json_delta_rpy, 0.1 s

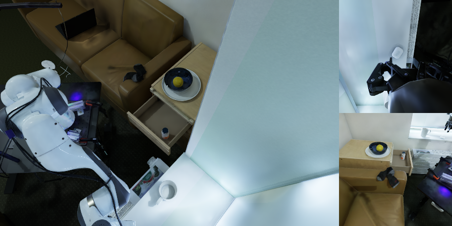R 385 -599 339, -2 -1 -100, -69 72 1, 72. Camera 599 -587 1434, 2 46 -89, 100 -5 0

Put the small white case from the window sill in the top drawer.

{"arm": {"position": {"x": 0.5, "y": 0.2, "z": -0.2}, "grip": 0.85}}
